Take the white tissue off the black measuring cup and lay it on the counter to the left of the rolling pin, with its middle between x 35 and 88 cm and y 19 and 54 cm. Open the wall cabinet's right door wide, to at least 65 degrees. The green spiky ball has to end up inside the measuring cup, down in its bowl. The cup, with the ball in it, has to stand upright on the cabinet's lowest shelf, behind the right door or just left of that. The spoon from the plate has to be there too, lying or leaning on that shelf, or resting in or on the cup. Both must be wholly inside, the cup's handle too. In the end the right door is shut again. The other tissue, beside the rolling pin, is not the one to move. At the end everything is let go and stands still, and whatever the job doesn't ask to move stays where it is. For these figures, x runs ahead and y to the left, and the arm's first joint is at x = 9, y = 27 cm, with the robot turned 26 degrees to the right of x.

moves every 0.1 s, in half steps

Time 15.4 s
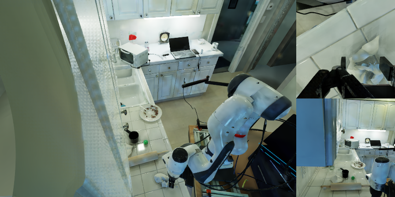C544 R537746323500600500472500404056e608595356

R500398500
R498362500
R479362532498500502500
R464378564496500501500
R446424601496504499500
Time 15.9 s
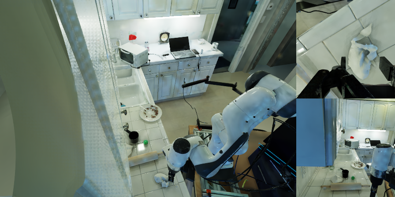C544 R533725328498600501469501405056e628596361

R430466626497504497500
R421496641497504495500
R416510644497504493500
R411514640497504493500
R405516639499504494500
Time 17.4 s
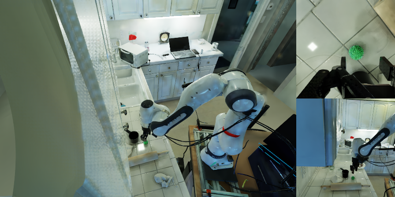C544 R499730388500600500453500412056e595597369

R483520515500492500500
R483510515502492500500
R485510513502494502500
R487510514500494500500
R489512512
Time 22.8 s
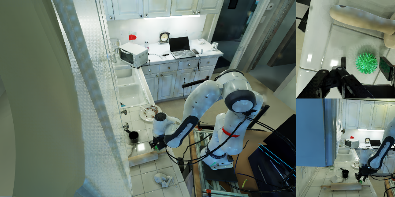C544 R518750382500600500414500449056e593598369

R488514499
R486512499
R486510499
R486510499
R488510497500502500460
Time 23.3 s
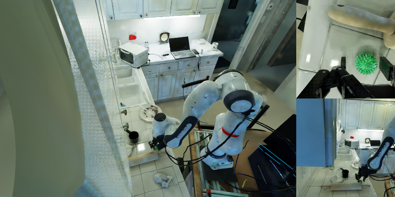C544 R517750382500600500413500450054e592598369

R490508498500502500460
R494506499500500500460
R498502500500500500460
R500500502500500500467
R500500502500500500467
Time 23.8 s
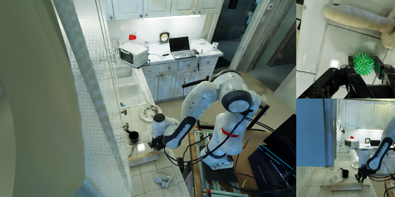C544 R516751381500600500413500451033e591598369

R500500502500500500467
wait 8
R500470500
R500442500
R502394500
R508352500
R483342513502490500490
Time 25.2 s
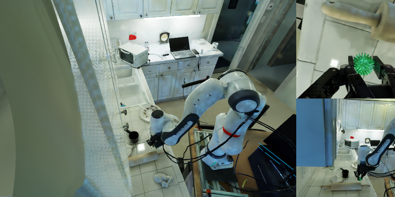C544 R513740382500600499413500451033e597597368

R458346524502482500490
R424396541502470500490
R396446555500460498490
R376486565501454494490
R361510568502452492490
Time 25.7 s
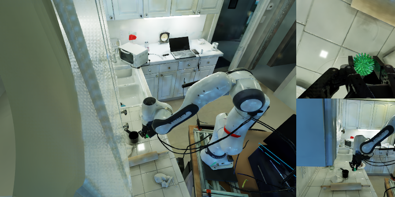C544 R496723388496600500423497436033e599597368

R359522566502452490490
R362524561502454490490
R400530546500466492490
R434534531499476494490
R470522516499484494490
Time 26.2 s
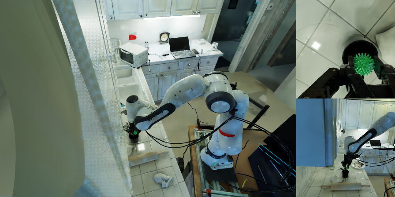C544 R476728397498600500436499423033e578604373

R491506506499488496490
R500492502501492496490
R504484501500492498490
R506482499500492498490
R508484500500492498490
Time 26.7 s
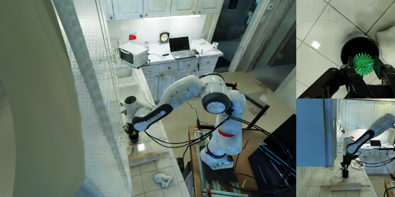C544 R474731398499600500439499421033e575606374

R508486500
R508488500
R508490500
R506492499
R506496499
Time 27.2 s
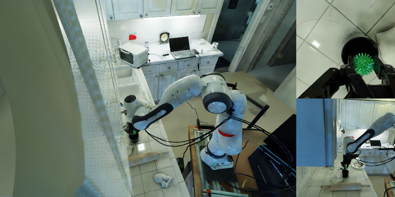C544 R474729398500600500441500420033e576605374

R504500499
R504502499
R504504499
R504504499
hold
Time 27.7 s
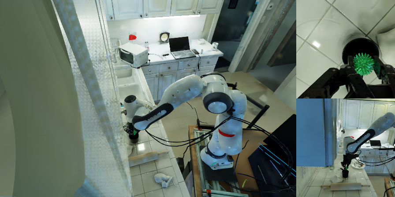C544 R475729398500600500441500419033e576605374

hold
hold
hold
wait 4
R494518501
R490536500
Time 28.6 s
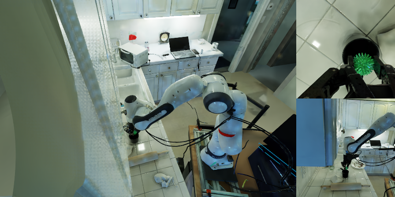C544 R475729398499600500441500419033e576605374

R490552500
R487562501
R487554501
R489548502
R489542502
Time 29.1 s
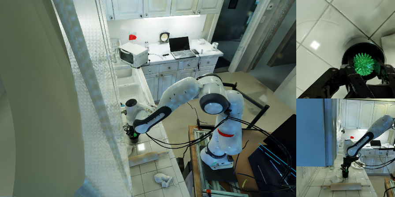C544 R475737398499600500441500419033e573607374

R489536502
R489534502
R489532502
R490532500
R490532500
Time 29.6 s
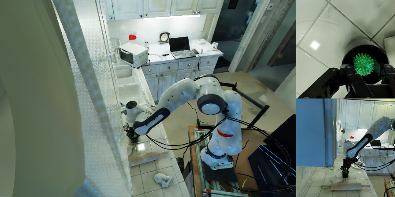C544 R475741398499600501441500419033e571609375

R492530500
R492524500
R492520500
R492514500
R492512500
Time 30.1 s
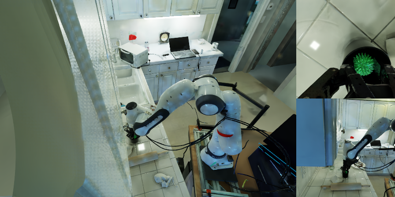C544 R475743398499600501441500419033e569609375

R492512500
R492512500
R492512500498502500514
R492510500498502500507
R490504500498502500507
R490500500
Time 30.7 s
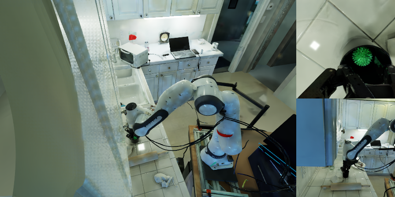C544 R474745398500600501441500419040e568610375

R494500499
hold
hold
hold
R504498499
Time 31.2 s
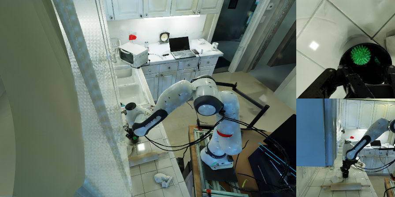C544 R473745398499600500440500420040e568611375

R504498499
R504498499
R502498498
hold
hold
hold
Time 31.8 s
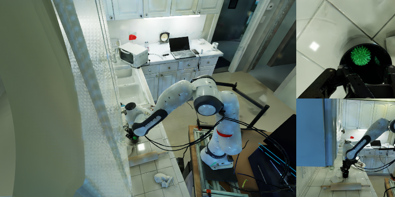C544 R473745398500600500440500420040e568611375

hold
R502472500
R502444500
R502412500
R504390501
R512392529
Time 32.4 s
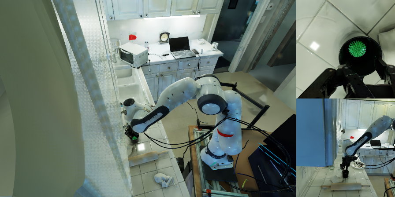C544 R472736398500600499440500420040e571608375

R522404558
R532442601
R539474633
R540496650
R539506654
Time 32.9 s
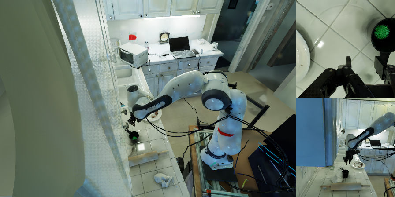C544 R478724419500600500439500421040e577605378

R531510652
R525512651
R521514650
R521514652
R520514654
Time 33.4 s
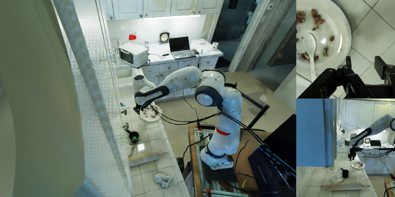C544 R486725447500600500439500421040e575608386

R520514656
R517514649
R514516644
R507524610
R499532580
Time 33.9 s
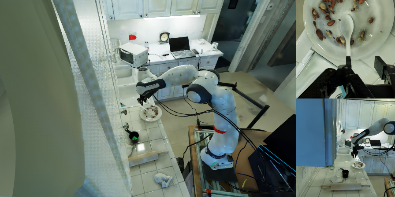C544 R491726472500600500439499421040e572614396

R492528545
R489520522
R489510512
R492502509
R494500507
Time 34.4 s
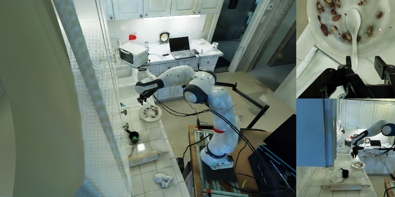C544 R491729476500600500440500420040e570617398

R494502507
R497504505
R499504506
R499504504
hold
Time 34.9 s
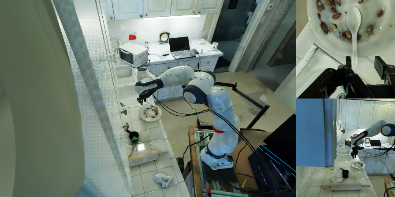C544 R490729476500600500440500420040e569618399

hold
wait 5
R490518510
R477534524500496500500
R464556535
R459568540500494498500
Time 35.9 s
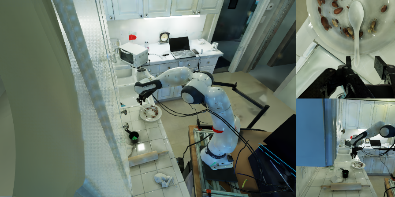C544 R488733479500600500441500419040e567621401

R457570538
R465552529
R473544519
R481534512
R486530507
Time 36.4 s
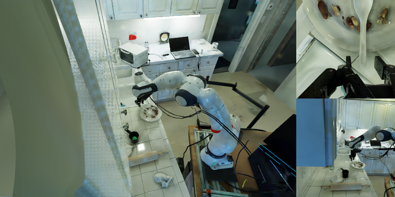C544 R484743483502600499443501418040e561630405

R489528506
R489522506
R489520506
R489518506
R489520506
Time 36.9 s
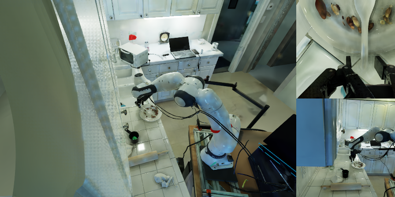C544 R484747483502600499443500418040e560632406

R489522506
R489520506
R489514506
R491510504
R491506504
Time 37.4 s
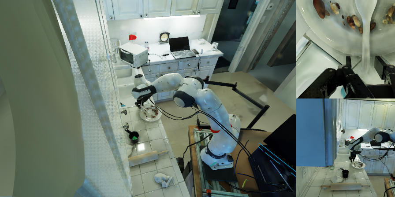C544 R484749483502600499443500418040e559633407

R491504504
R491502504503498505460
R491502504503498505460
R493502503501498504464
R498504502502500502474
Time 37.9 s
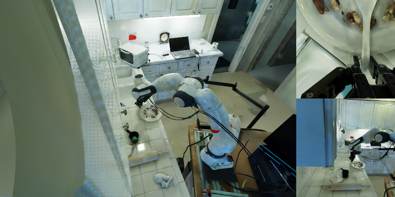C544 R483749484501600500443500418017e560634407

R500502500502500500483
R500502500502500500488
R500502498500500500488
R502502498500500500488
R502502498
R502502498
R502502498
R502502498
R502502498
R502502498
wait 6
R502472498
R502442498
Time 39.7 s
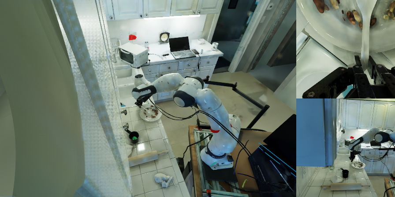C544 R482749484500600500443500418013e560633407

R503402497
R503366495
R499350467503502503490
R494350441507506506490
R484384392514510511490
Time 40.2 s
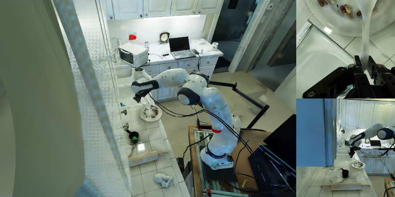C544 R478730481494600503443499418013e564624402

R478418354519516514490
R475446331524518520490
R478460324524520522490
R486462325524520523490
R489458334523522525490
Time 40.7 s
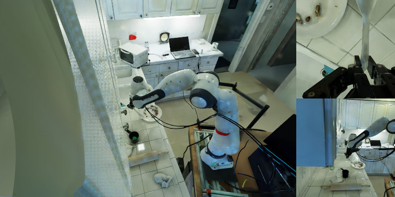C544 R467722452480596518437502422013e571611385

R487456340523522525490
R485454341523522527490
R481456351523522527490
R481458361521520527490
R486464395516518522490
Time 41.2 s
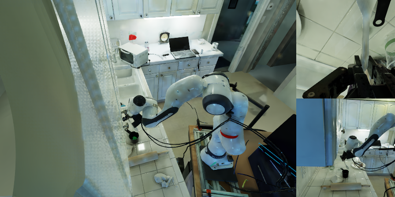C544 R460718421467588535430503429013e577604371

R491468427510516519490
R498472471506514511490
R504476499504510509490
R507478514503508505490
R509478516503508505490
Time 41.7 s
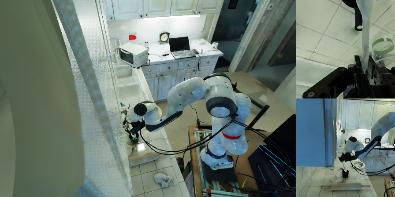C544 R458716413464585539427501431013e578603368

R507480514502506502490
R506480509502506502490
R505482505
R505488503
R506494501
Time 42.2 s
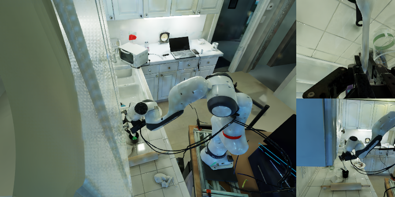C544 R458714414463584540426499433013e580603368

R505500503
R503502503
hold
hold
hold
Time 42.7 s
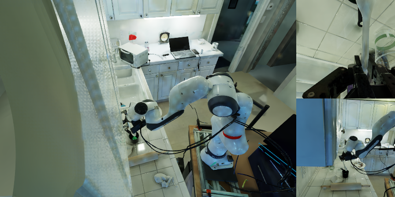C544 R459714415464584541425500433013e580603368

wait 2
R493514503
R489526506
R489544506
R487556505
R485548505
R483546504
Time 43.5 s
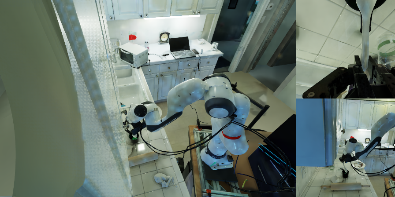C544 R460719415466585541425502434013e577604368

R482540506
R482536506
R483532504
R481530504
R481528502
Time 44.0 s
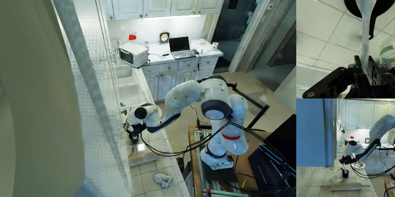C544 R460725415466585541425502434013e574606367

R481526502
R481526502
R481522504
R481518504
R481512504
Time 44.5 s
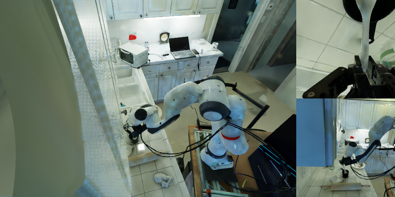C544 R460727415466585541425502434013e572607367

R481512504
R481512504
R481512504
R483512503
R487510503502498502520
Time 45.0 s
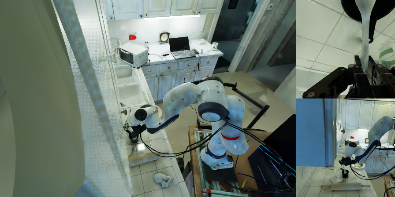C544 R459728415464584541425501433013e571608366

R491506502502500502520
R496502501500500500520
R500496500500500500510
R500492500
R502492498
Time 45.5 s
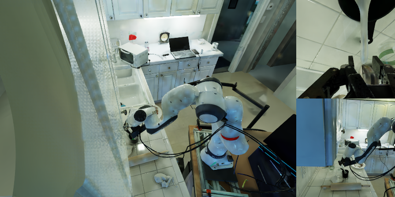C544 R457730416464584541426501433033e569609366

R504494499
R506494499
R507494497
R507494497
R507496497
R507498497
R508500500
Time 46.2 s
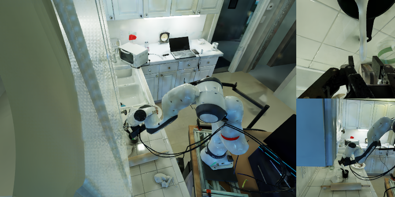C544 R457729416463583541426500433033e569609366

R509502498
R508502500
R506502499
hold
hold
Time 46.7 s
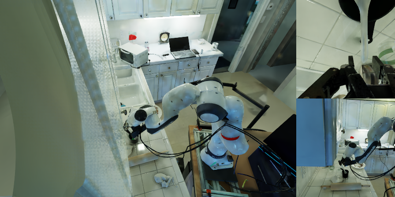C544 R458729415464584541425500433033e570609366

hold
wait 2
R503470495
R506442489
R516400473502488500500
R525370458506478501500
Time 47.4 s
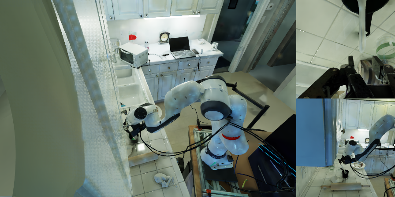C544 R458721414463583541427501431033e576605367

R538354445508466502524
R548348437510458502524
R554350430511454504520
R556354428511454504511
R557360424511454506500
